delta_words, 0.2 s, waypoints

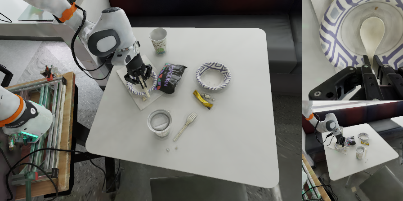R -156 692 444, 13 94 -32, 92 0 39, 12. Camera 733, -15 88 46, 99 17 0

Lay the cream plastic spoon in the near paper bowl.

R left 2 up 3 away 1 tipaway 0 close 12
